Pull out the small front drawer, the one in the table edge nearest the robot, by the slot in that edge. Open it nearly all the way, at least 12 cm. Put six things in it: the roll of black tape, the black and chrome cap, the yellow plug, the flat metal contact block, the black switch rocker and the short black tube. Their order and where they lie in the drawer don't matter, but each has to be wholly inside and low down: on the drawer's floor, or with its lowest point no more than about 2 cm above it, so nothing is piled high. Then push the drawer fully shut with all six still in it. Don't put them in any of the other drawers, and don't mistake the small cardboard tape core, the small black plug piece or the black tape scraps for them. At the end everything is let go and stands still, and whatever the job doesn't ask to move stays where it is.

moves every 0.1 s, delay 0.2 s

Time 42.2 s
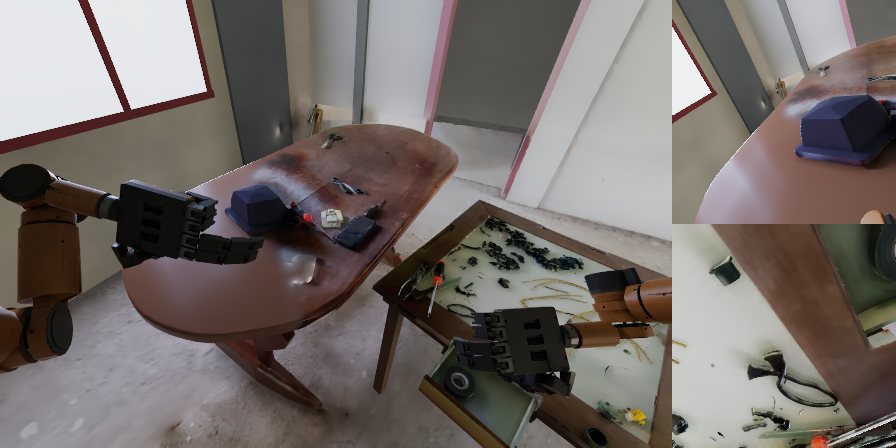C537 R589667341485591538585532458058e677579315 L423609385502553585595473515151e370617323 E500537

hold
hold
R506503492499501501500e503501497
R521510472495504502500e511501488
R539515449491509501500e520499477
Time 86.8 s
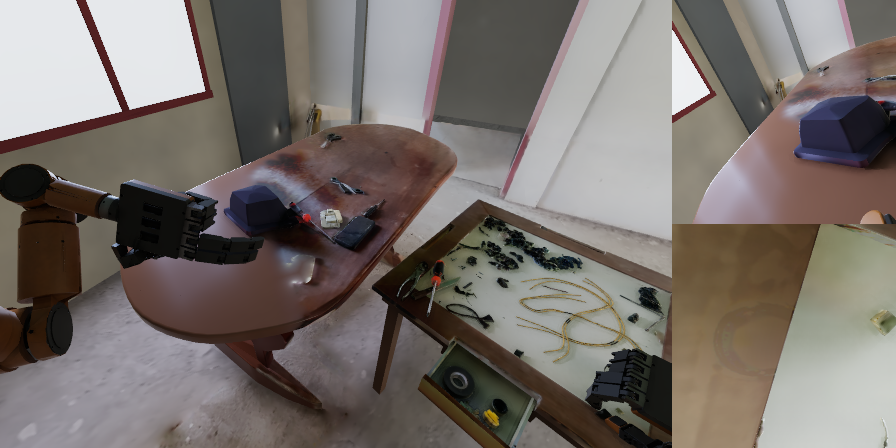C537 R653681318487597519529522407020e693595266 L423609385502553585595473515151e370617323 E500537

R501501499
hold
R500498500
R500496500
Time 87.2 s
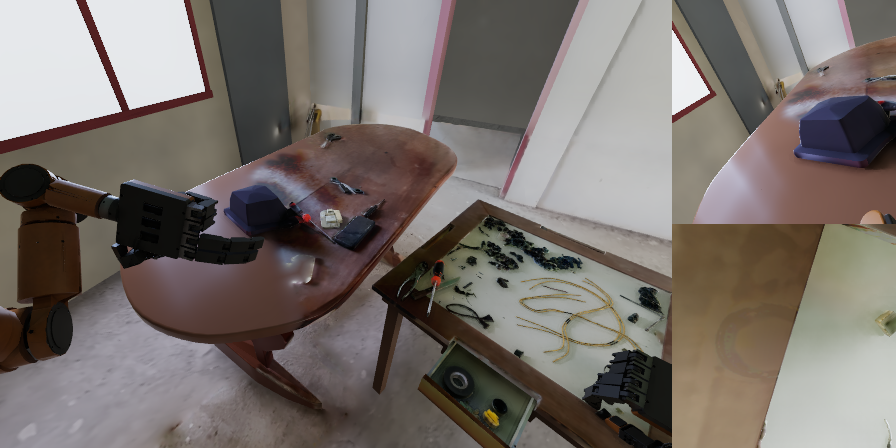C537 R653682318487597519529522407015e693595266 L423609385502553585595473515151e370617323 E500537

R500488500
R500480500
R492466496
R484454493
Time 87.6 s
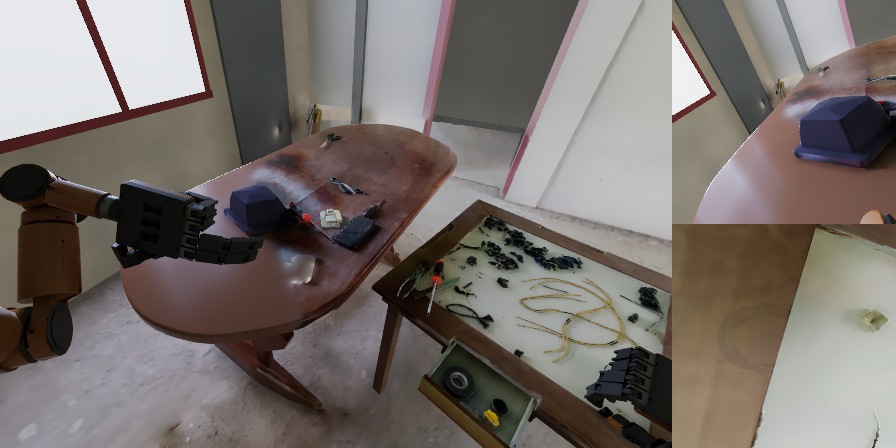C537 R653677318487597519529522407015e695588266 L423609385502553585595473515151e370617323 E500537

R491473495
R500495497
hold
hold
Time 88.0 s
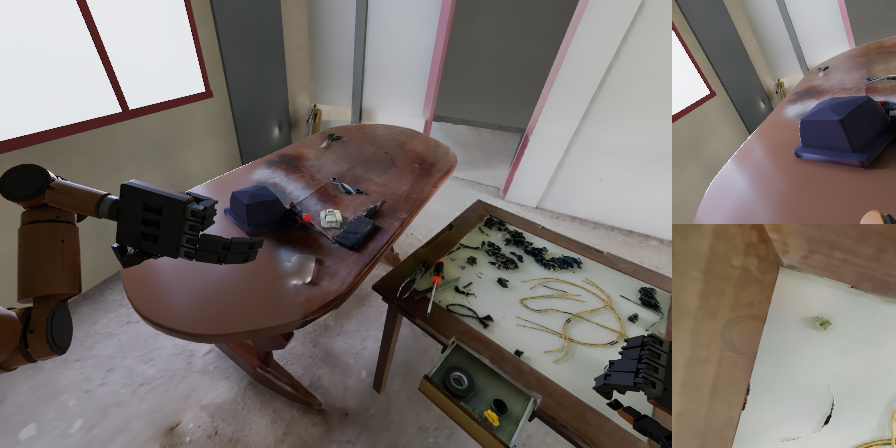C537 R648665316487597519529522407015e700576267 L423609385502553585595473515151e370617323 E500537

hold
R495502503e499501502
R481507509500498500500e498506507
R464512515500496499500e496511513
R449514520501495499500e494514518
R437513521501493498500e491516523
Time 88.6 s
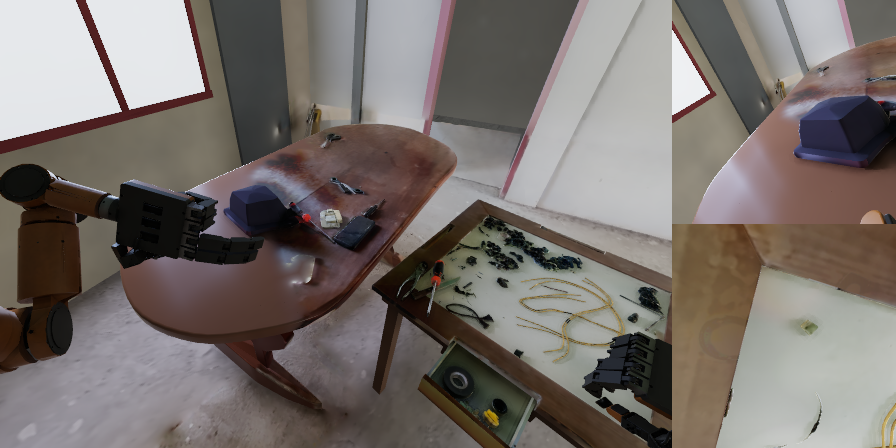C537 R640668320487598518532521408015e699579270 L423609385502553585595473515151e370617323 E500537

R433511520502491496500e490514526
R432506517503489495500e488513529
R436503513504489494500e488510529
R444499510505489494500e488507527
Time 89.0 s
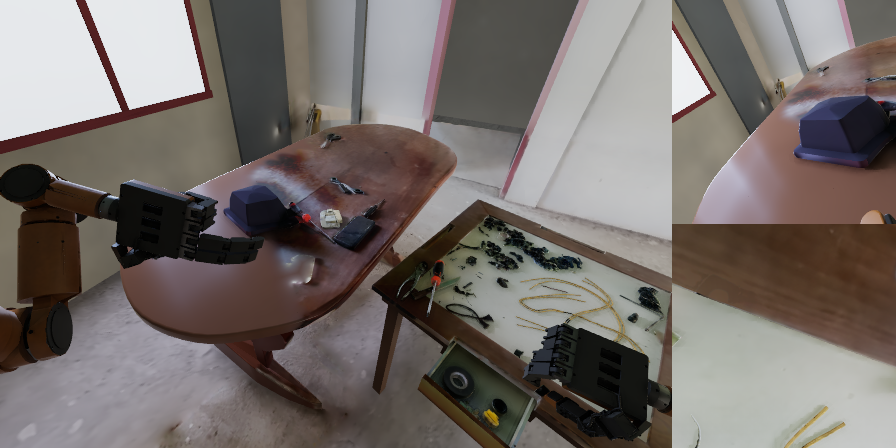C537 R612674328491598519545521413015e695584280 L423609385502553585595473515151e369617322 E500537

R455497506505490494500e489504523
R468496504504493495500e492502517
R482497502502496498500e495501510
R493498502e498501504
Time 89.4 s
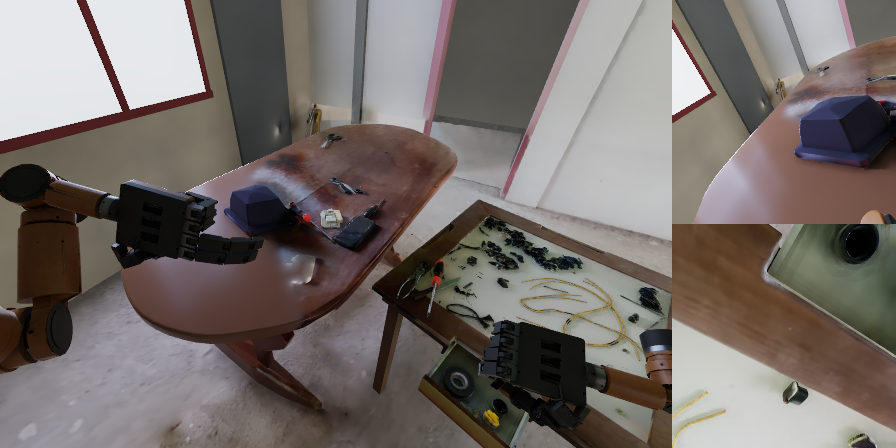C537 R593674331498597524559521422015e691586290 L423609385502553585595473515151e369617322 E500537

hold
hold
hold
hold
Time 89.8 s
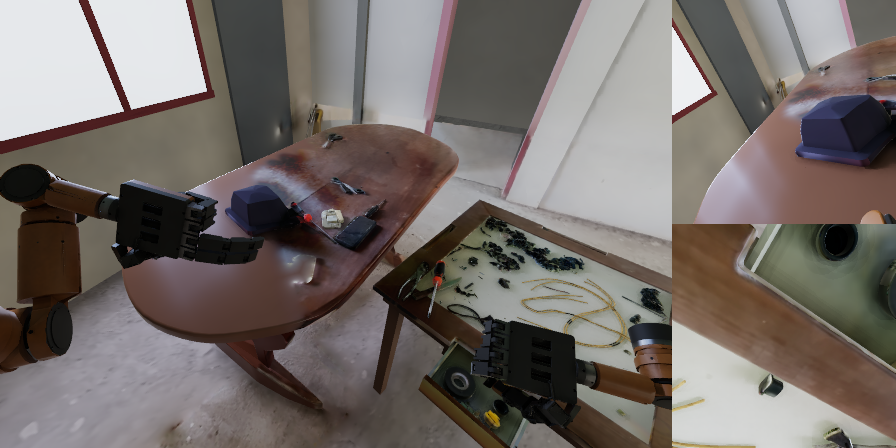C537 R591673331497597525560522423015e690587291 L423609385502553585595473515151e370617323 E500537

R501511501e496507501
R501532501e487523504
R499545499e480533505
R498536498e483526503
R498515499e492511501
R499502500
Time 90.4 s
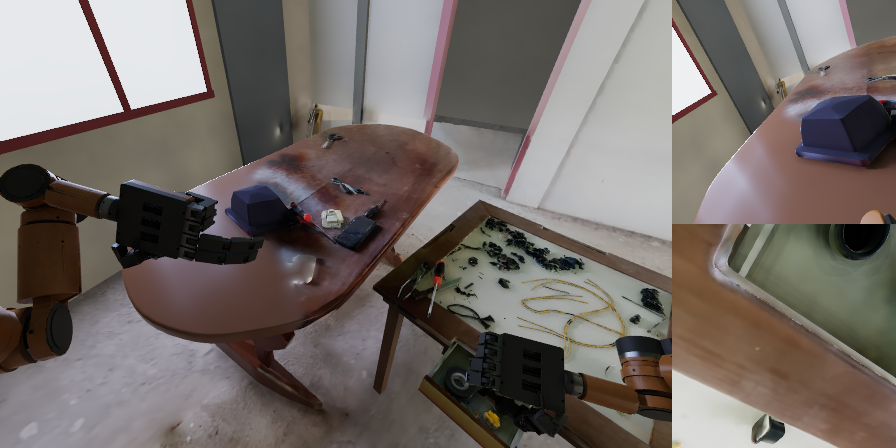C537 R591688332497597525560522423015e685596293 L423609385502553585595473515151e370617323 E500537

R500500500
hold
hold
R500500500500500500521
R500500500500500500521
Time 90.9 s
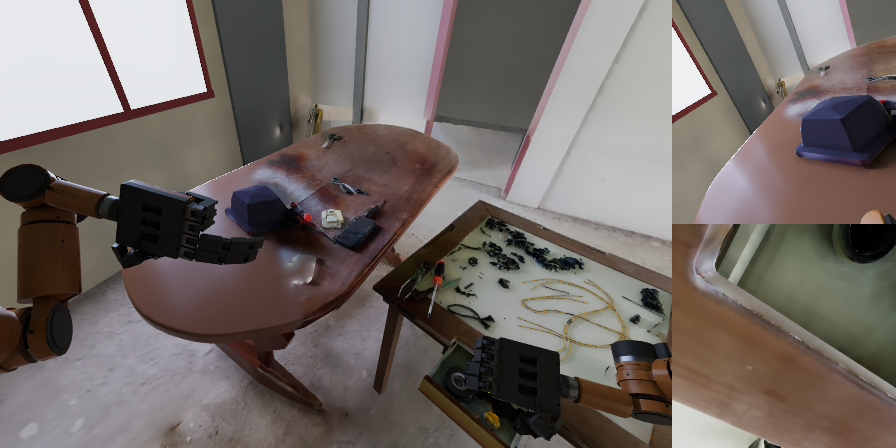C537 R591689331497597525560522423015e683598293 L423609385502553585595473515151e370617323 E500537

R500500500500500500505
hold
hold
hold
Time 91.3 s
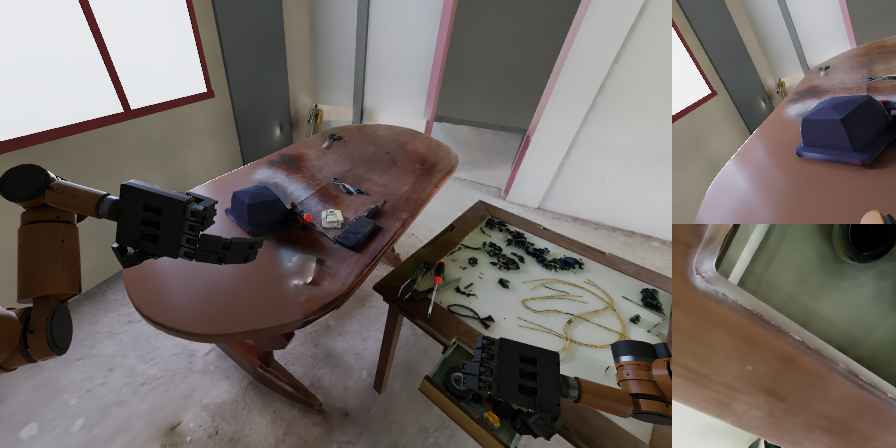C537 R591689332497597525560522423035e683598293 L423609385502553585595473515151e370617323 E500537

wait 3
R500499500
R500489500
R500481500
R500470500
R501462500
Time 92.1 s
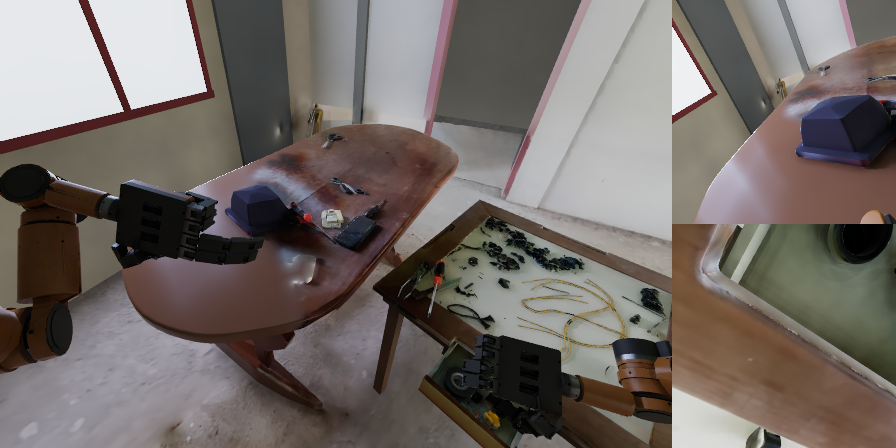C537 R591685331497597525560522423035e686594293 L423609385502553585595473515151e370617323 E500537

R500462500501500500540
R502466501501500499540
R502482500500500500540
R501496500500500500535
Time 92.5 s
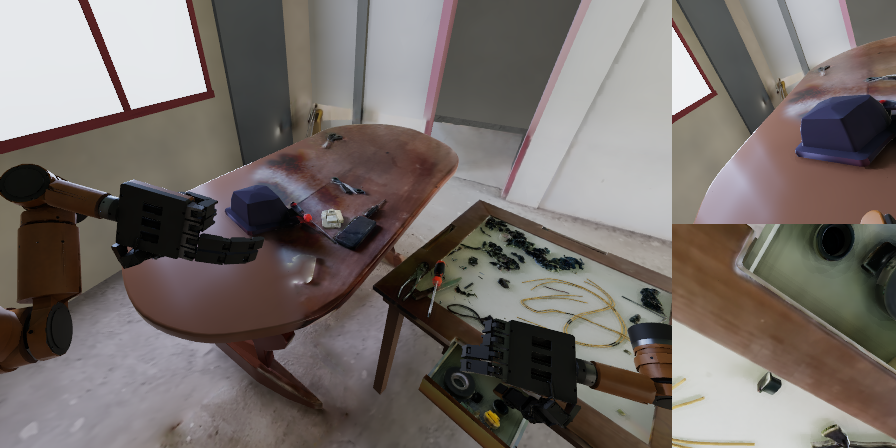C537 R591669331498597525560522423075e691585292 L423609385502553585595473515151e370617322 E500537

R500500500500500500515
hold
hold
hold
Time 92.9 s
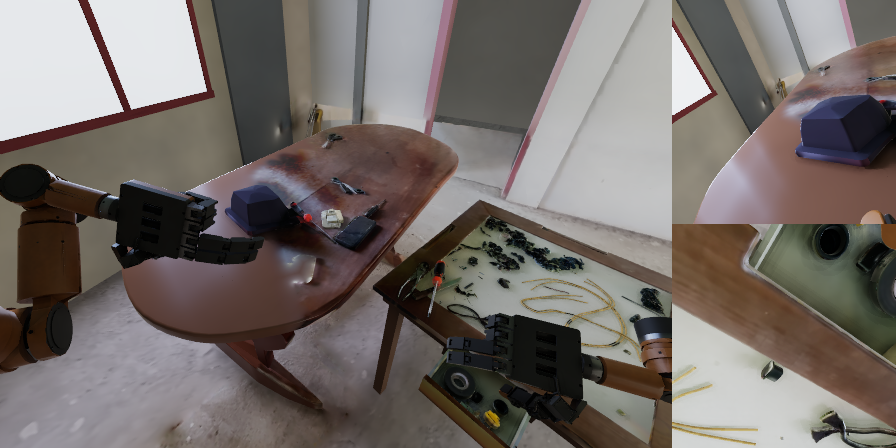C537 R591668332497597526560522423111e692582292 L423609385502553585595473515151e370617323 E500537

R501502512500502499500e498502502
R503507543502508498500e494509507
R505509580504516497500e487518513
R508506606504521498500e481522519
R511497615503524500500e476522523
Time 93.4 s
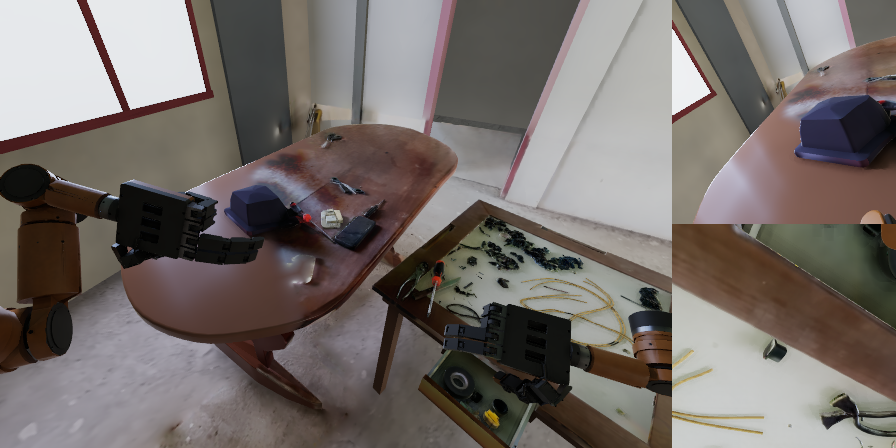C537 R594671350505596528550522416111e688586295 L423609385502553585595473515151e370617323 E500537

R512488612501524502500e474519524
R512483598500522504500e473515524
R510483574500518504500e477510520
R504488543500511503500e485506512
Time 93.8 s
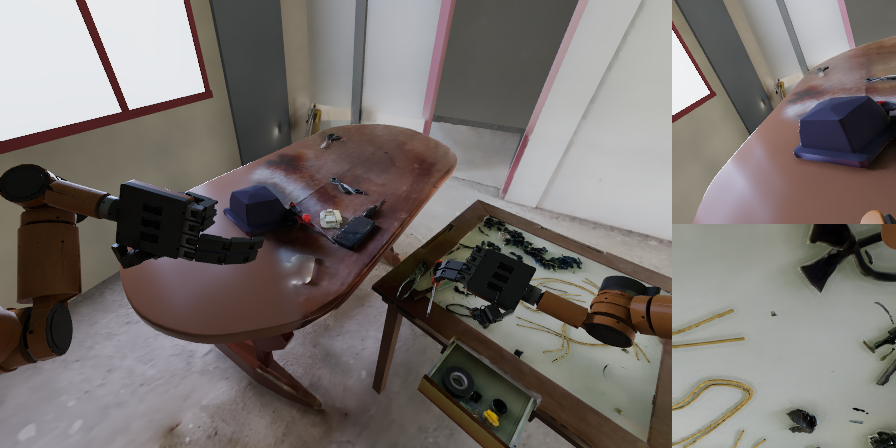C537 R600668398513596526516524404110e679594304 L423609385502553585595473515151e369617322 E500537

R501494515501503501500e494502504
R500499502
hold
hold
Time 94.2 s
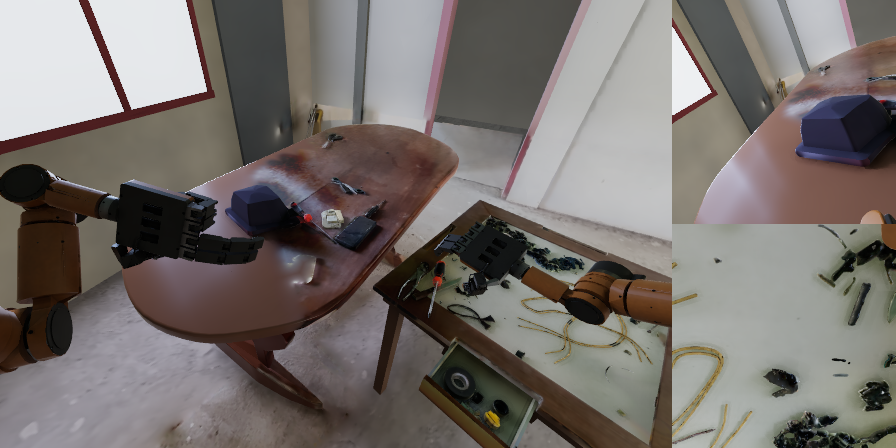C537 R601665409513596525507524403110e675596308 L423609385502553585595473515151e370617322 E500537

hold
R502503504e497501502
R510509513500501501500e492504505
R517515521e485506509
R521518523e481507512
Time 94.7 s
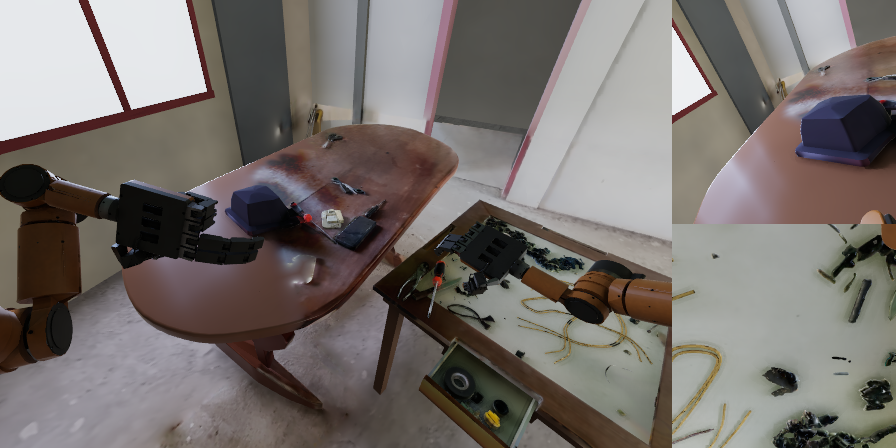C537 R603666410512596525506524403110e673596309 L423609385502553585595473515151e370617322 E500537

R521517522e480507512
R517512516e482505510
R510507509500499499500e489502506
R504503504e495501503
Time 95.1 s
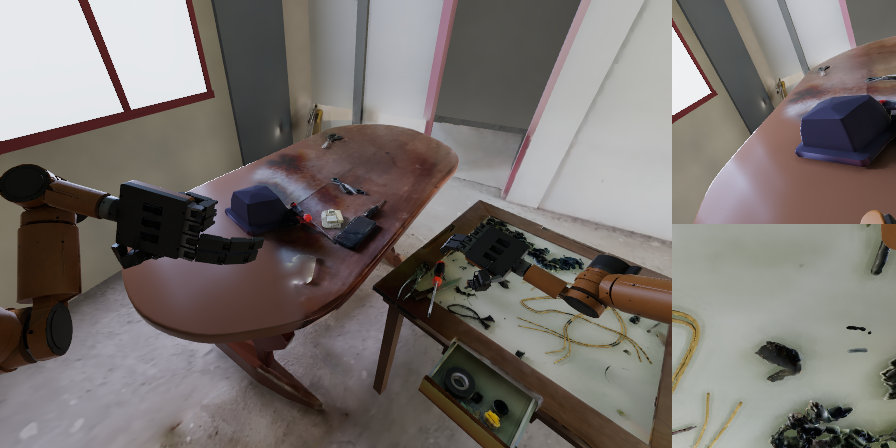C537 R612674420512596525506524403111e666599313 L423609385502553585595473515151e370617322 E500537

hold
hold
hold
hold
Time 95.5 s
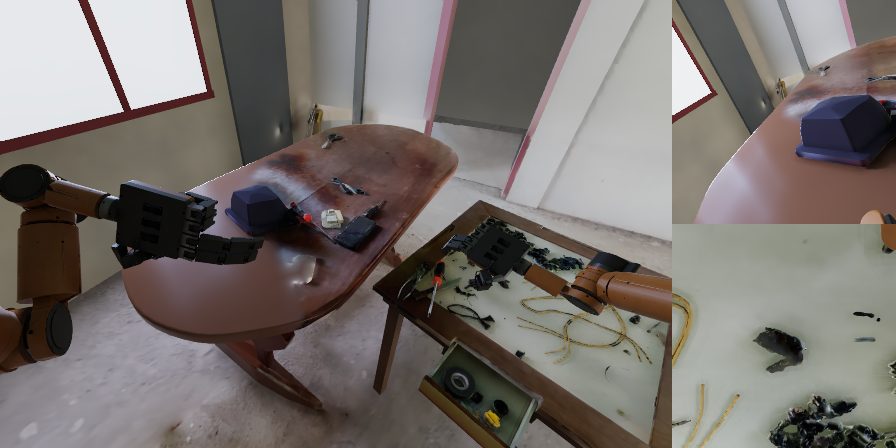C537 R613674421512596525507524403111e664600315 L423609385502553585595473515151e370617322 E500537

R500501500
hold
R500502499
R500503500
R500503500
hold
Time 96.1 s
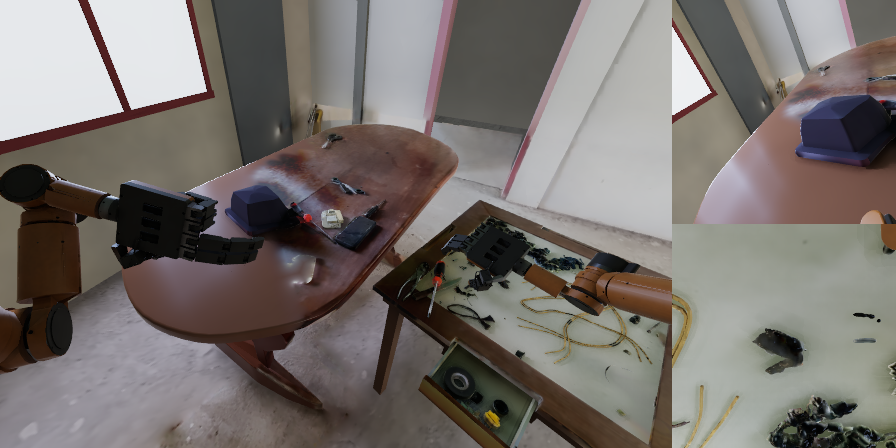C537 R613675421512596525507524403111e663600315 L423608385502553585595473515151e370617322 E500537

R500502500
R500502500
hold
hold
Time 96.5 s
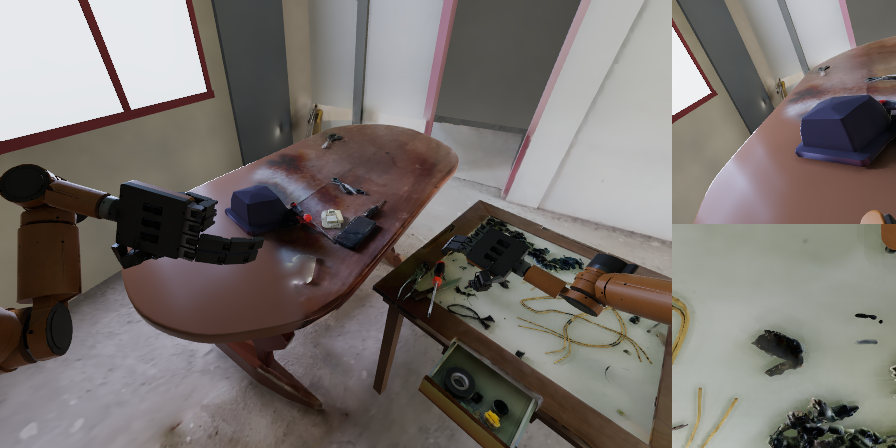C537 R613676421512596525507524403111e663601315 L423608385502553585595473515151e370617322 E500537

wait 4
R501500500
R505499499500507500500
R509499499500514500500
R509500497499515501500
R508501496499515501500
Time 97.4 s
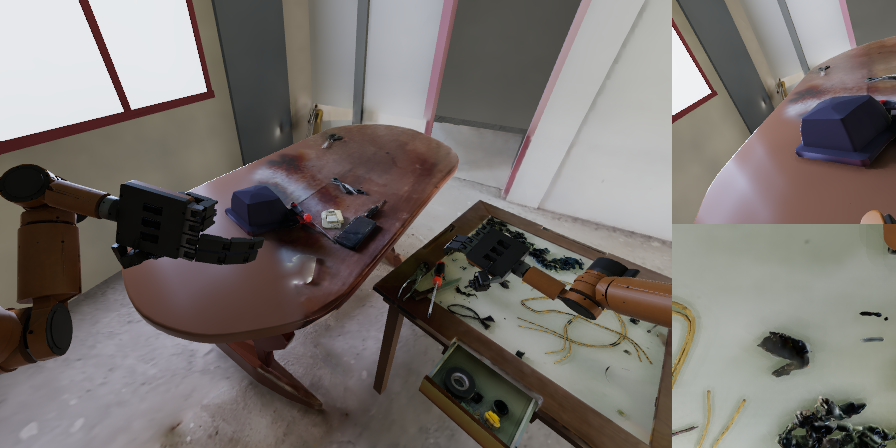C537 R615676421516596524496525403110e665602311 L423609385502553585595473515151e370617322 E500537

R507501496500515501500
R507501495500516501500
R507501495499516502500
R506501495499515503500
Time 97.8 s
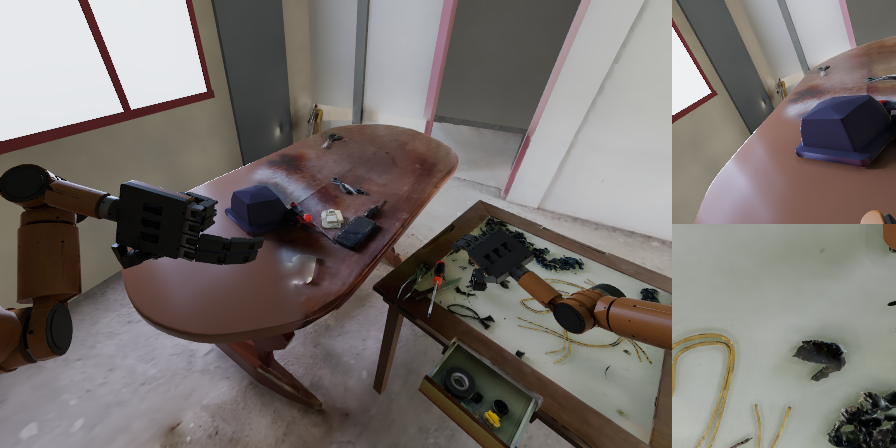C537 R619675420521595521477526406110e666608304 L423609385502553585595473515151e370617322 E500537

R506501495500515502500
R506501494500515501500
R506501494499515501500
R505501495500515502500
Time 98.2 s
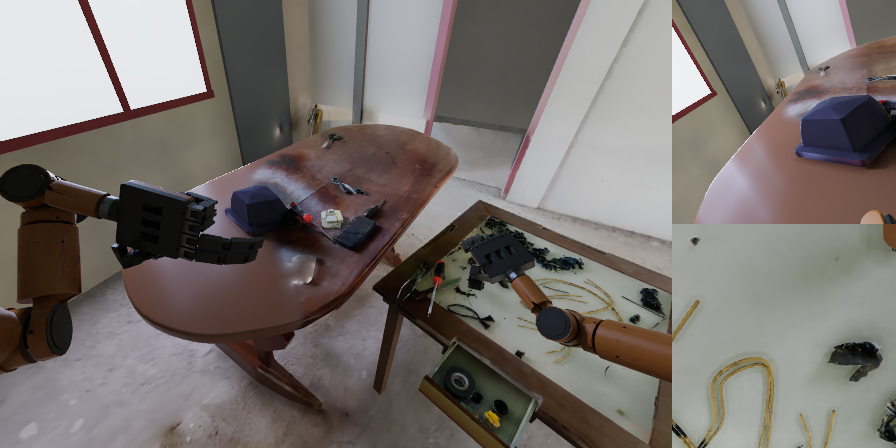C537 R623675418525596515455526415110e661618297 L423609385502553585595473515151e370617322 E500537

R505501495500516502500
R504501494500516501500
R504501494500515501500
R504501495500515501500
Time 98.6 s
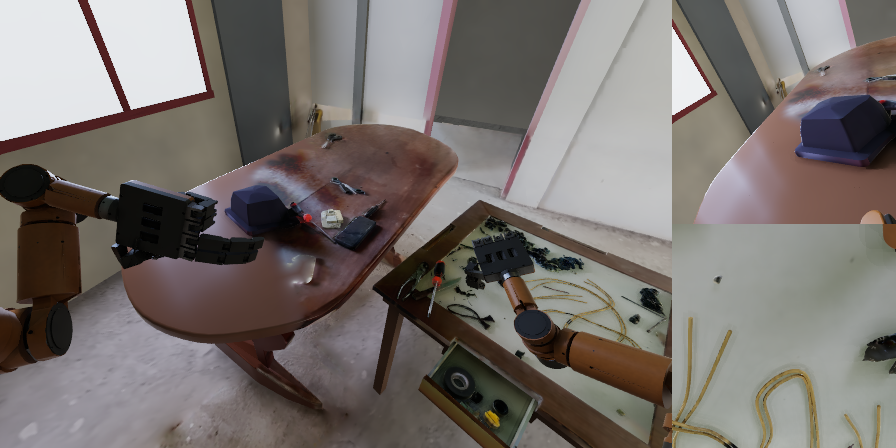C537 R627676416527596509435525428110e650625294 L423608385502553585595473515151e370617322 E500537

R504500495500515501500
R504499494500515501500
R504499494500515501500
R504500495500515500500
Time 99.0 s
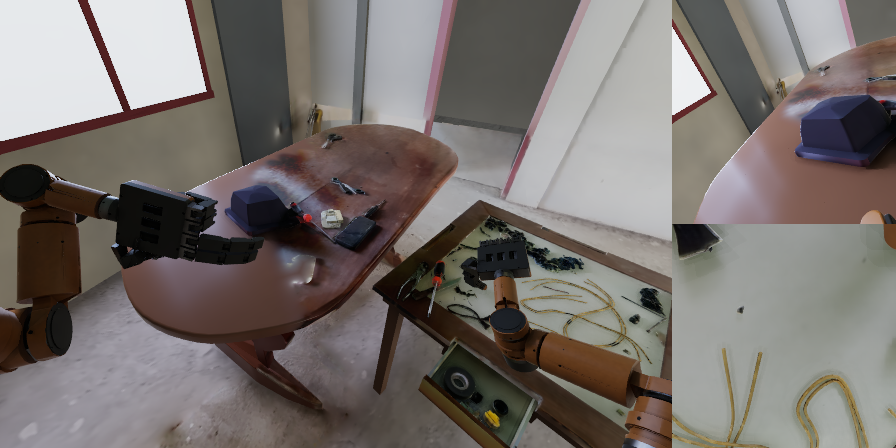C537 R630676413528596501418525448110e635628297 L423608385502553585595473515151e370617322 E500537

R503500495500515500500
R502499494500515500500
R500498498501508500500
R498499501
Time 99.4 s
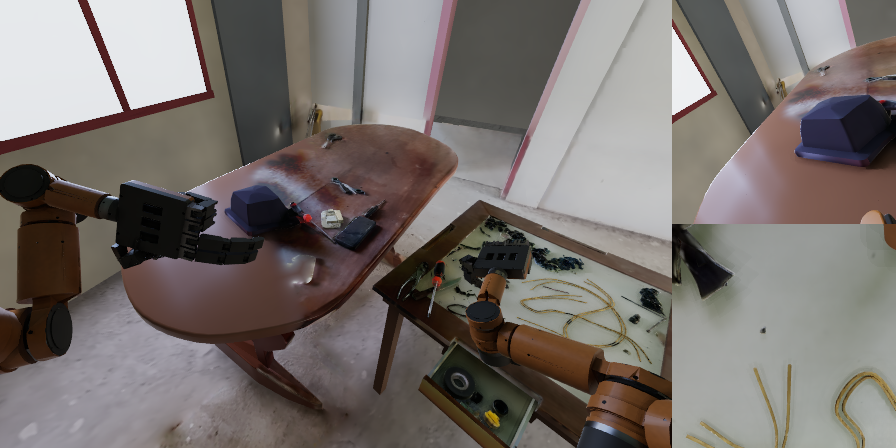C537 R632676410528596495409525466110e625627301 L423609385502553585595473515151e370617322 E500537

R501494500
R501488500
R501473500
R500459500
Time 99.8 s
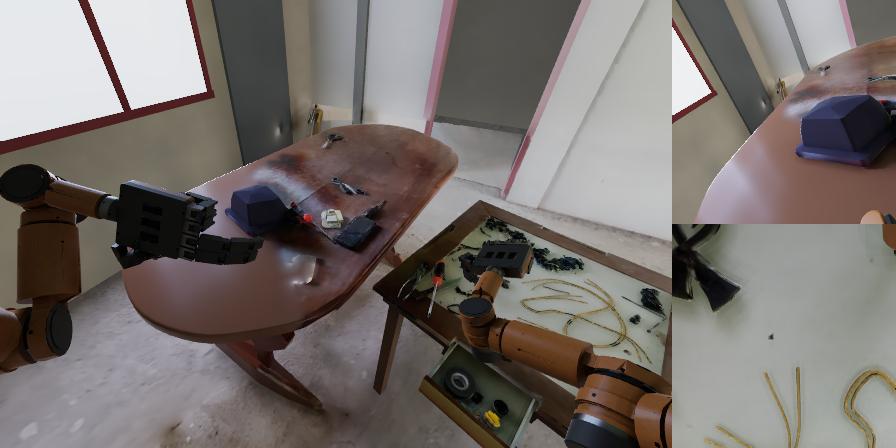C537 R631674410528596495408525470110e621626303 L423609385502553585595473515151e370617322 E500537

R500475500
R500495500
hold
hold
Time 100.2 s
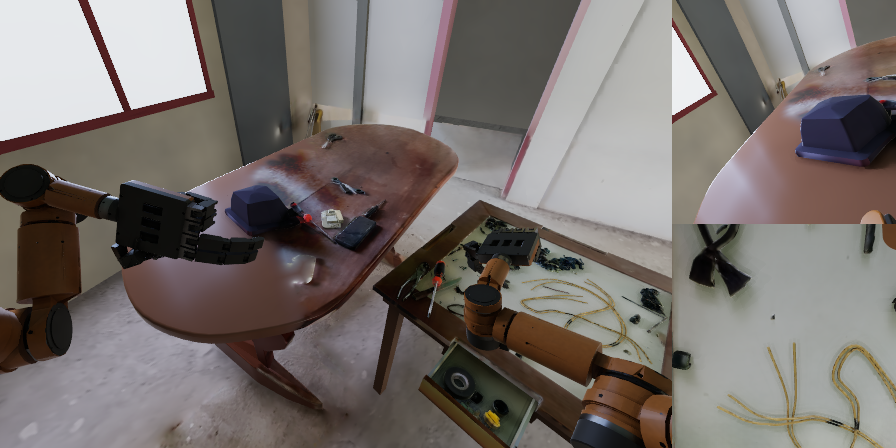C537 R631663410528596495408525470110e625626302 L423609385502553585595473515151e370617322 E500537

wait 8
R500498502501499500500e501500500
R500491509504498500500e504499502
R500482517508496499500e508497504
R498472524511493498500e513496505
R495465528514490498500e517495506
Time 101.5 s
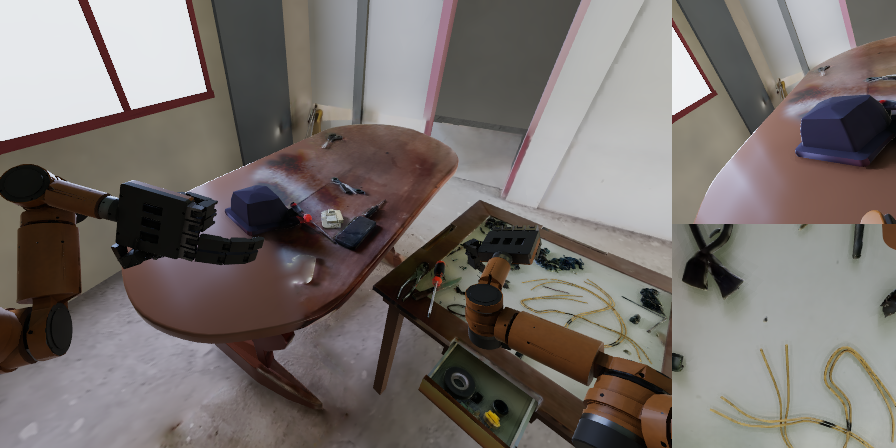C537 R631659414528596502409527469110e627625303 L423609385502553585595473515151e370617322 E500537

R492461529516488498500e521493506
R488458528516486497500e523492507
R482457527515483496500e525490507
R477460523514480496500e527488507
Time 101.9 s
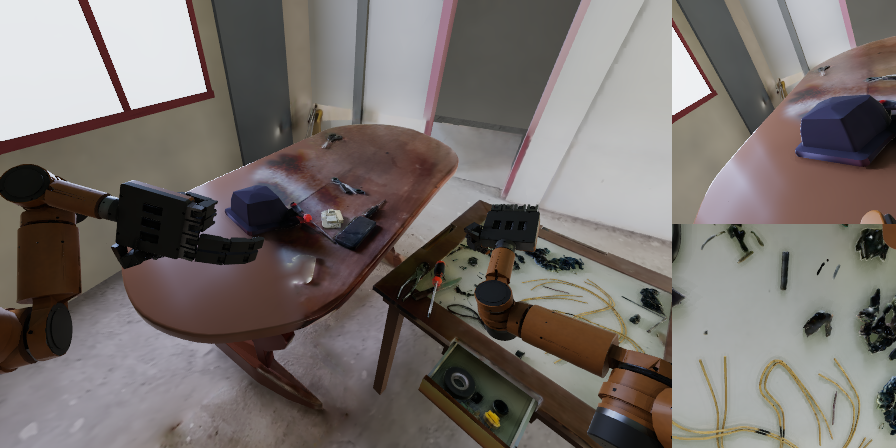C537 R628644425528592526415536461111e634623305 L423609385502553585595473515151e370617322 E500537

R471465517513478495500e530487506
R468475509509477494500e529485506
R466486503506476493500e530484504
R468499496503476492500e529483503
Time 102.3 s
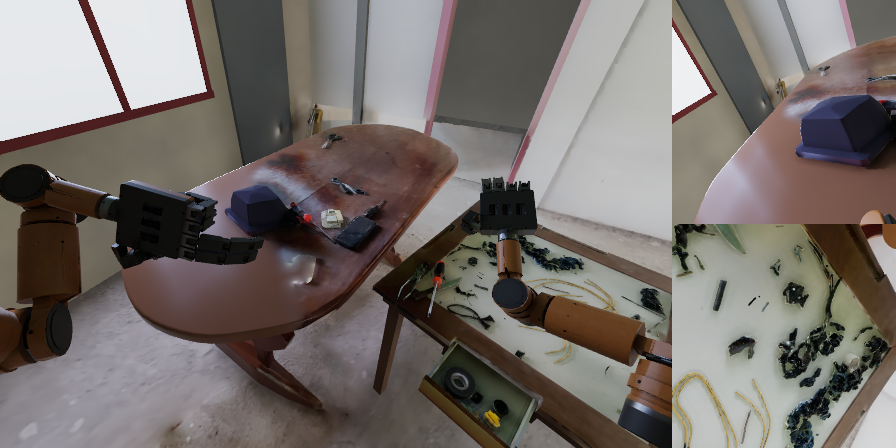C537 R613627435517582555436552443111e647617308 L423609385502553585595473515151e370617322 E500537

R472512489499477491500e529481502
R479523484495478491500e529480501
R487533480492481490500e527481500
R495539477490483490500e525481499
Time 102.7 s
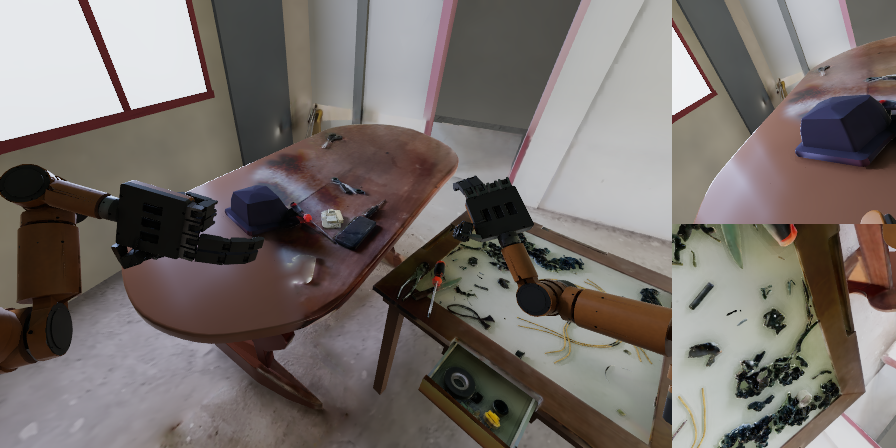C537 R599631430505581558467556424111e660609309 L423609385502553585595473515151e370617322 E500537

R503543475488485491500e523481498
R512544474488488491500e521482497
R518544473488491491500e519483497
R521540475488493491500e516484496
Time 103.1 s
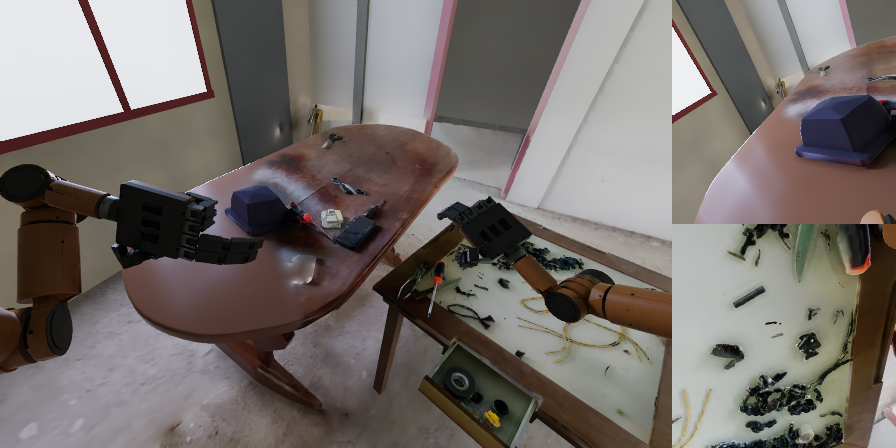C537 R599650419504590543494543410111e670601308 L423609385502553585595473515151e370617322 E500537

R521533478489495493500e513487497
R520526482491497495500e510489497
R517520487494498496500e507492498
R510510493497499497500e504496499
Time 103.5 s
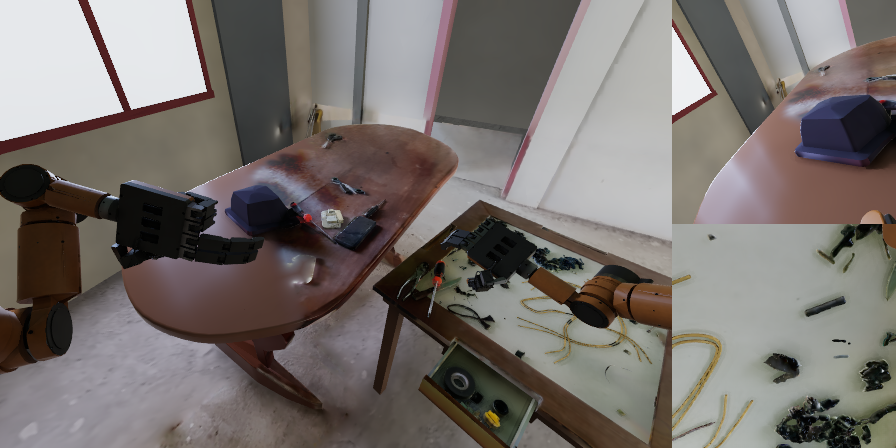C537 R608665409510596528505527404111e676596307 L423609385502553585595473515151e370617322 E500537

R503503497e502498499
hold
hold
hold
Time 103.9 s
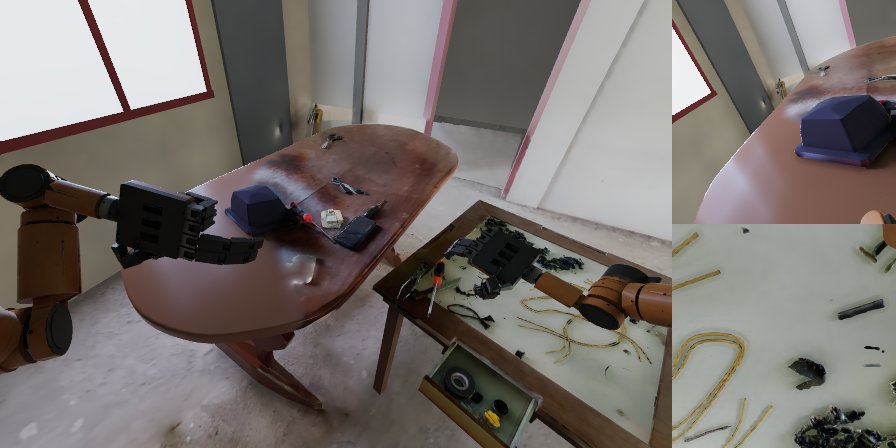C537 R610668407512596525507525403111e677594306 L423609385502553585595473515151e370617322 E500537

hold
R503502504e498501502
R511507512500501501500e492504505
R518511520e486507509
R522513524e481508512
R521511522e480508513
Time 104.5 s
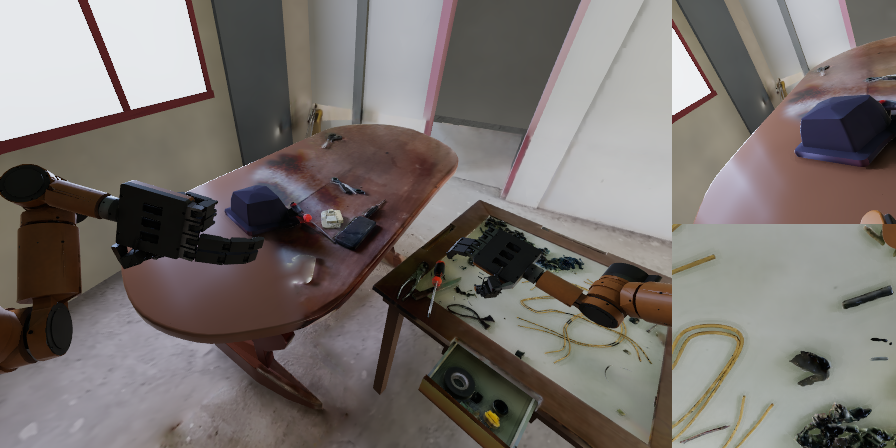C537 R614670411511596525506524403111e675595308 L423609385502553585595473515151e370617322 E500537

R517507516e483506511
R511504510500499499500e489503507
R505502504e495501503
hold
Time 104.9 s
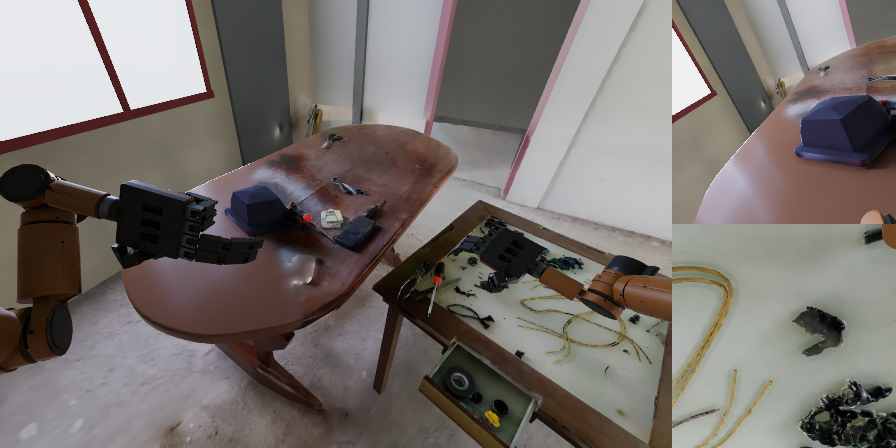C537 R622674418512596525506524403111e668598312 L423609385502553585595473515151e370617322 E500537

hold
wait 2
R500501500
hold
R500502500
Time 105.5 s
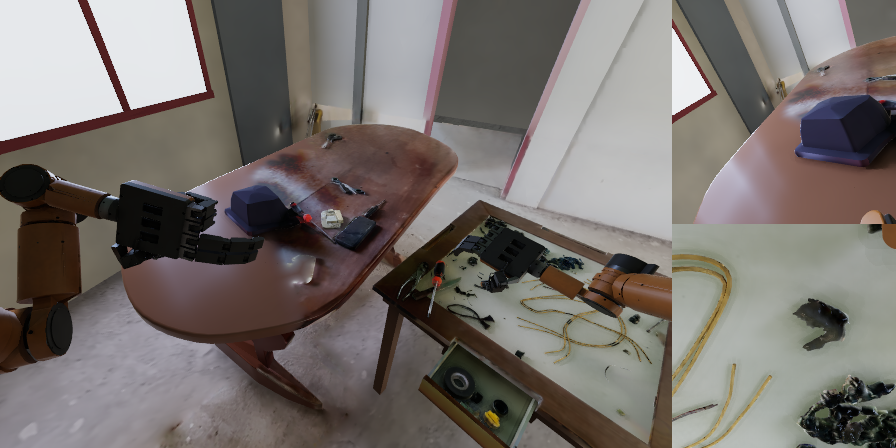C537 R623675419512596525507524403111e667599313 L423609385502553585595473515151e370617322 E500537

R500503500
R500503500
hold
R500502500
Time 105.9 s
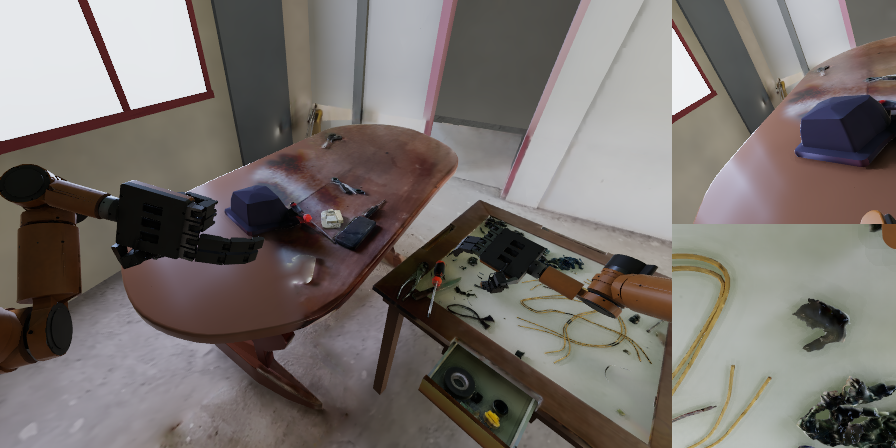C537 R623675419512596525507524403111e666599313 L423609385502553585595473515151e370617322 E500537

hold
R500502500
R500500500
R500500500
